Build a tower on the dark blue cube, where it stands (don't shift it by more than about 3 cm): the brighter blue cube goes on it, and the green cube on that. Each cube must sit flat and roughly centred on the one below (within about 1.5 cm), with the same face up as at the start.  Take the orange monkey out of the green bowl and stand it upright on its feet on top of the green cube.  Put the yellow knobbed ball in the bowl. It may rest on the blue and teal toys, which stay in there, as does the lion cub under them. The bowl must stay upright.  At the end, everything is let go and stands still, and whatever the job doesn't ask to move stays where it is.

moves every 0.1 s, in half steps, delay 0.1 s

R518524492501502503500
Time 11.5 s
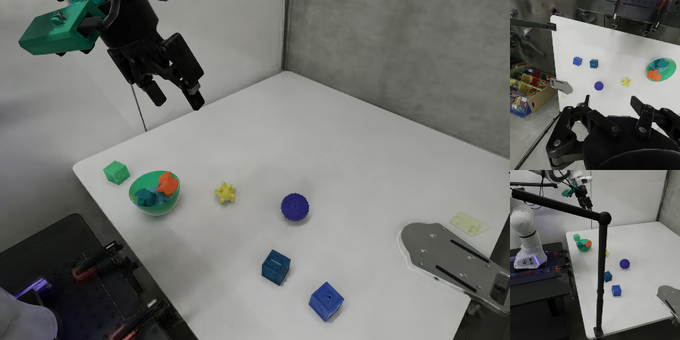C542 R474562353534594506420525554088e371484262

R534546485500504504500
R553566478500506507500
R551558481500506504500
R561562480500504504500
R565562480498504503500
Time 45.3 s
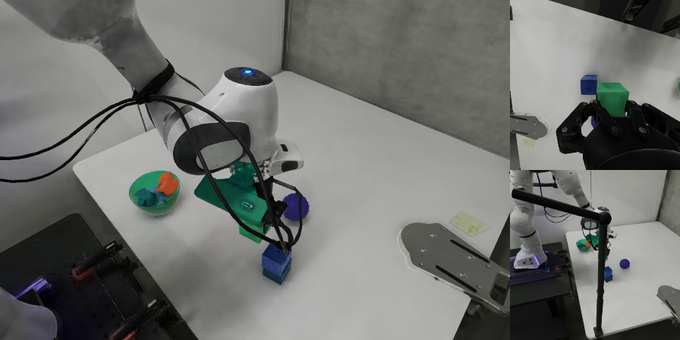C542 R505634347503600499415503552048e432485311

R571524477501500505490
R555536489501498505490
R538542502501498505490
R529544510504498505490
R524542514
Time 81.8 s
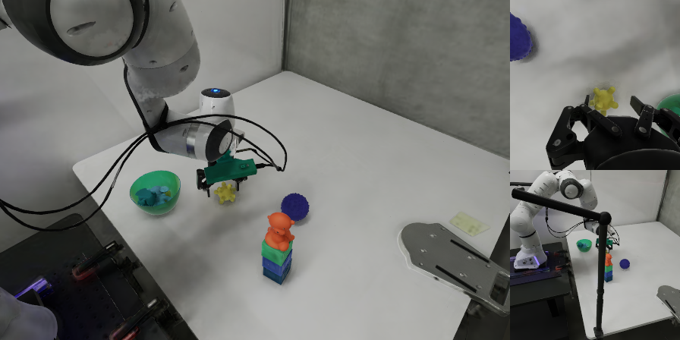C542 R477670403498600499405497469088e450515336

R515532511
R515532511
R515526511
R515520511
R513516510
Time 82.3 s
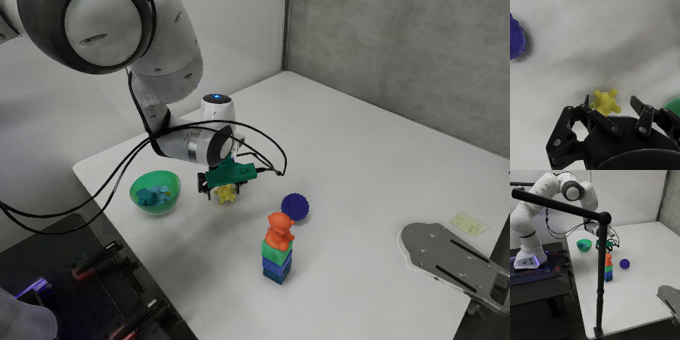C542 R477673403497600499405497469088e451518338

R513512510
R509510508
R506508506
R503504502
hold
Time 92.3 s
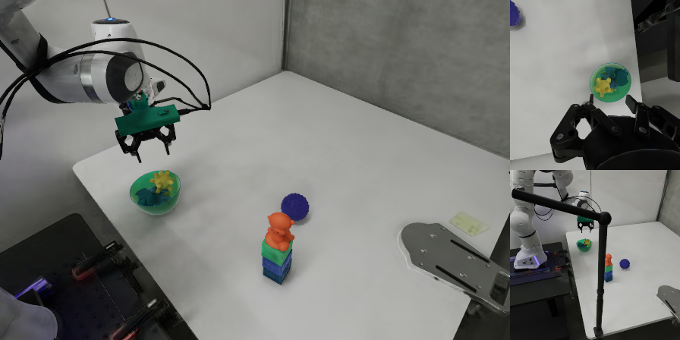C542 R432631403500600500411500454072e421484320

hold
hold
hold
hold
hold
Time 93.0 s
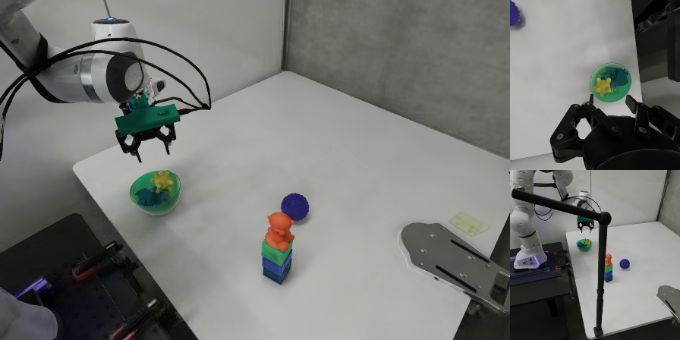C542 R432631403500600500411500454072e421484320

done
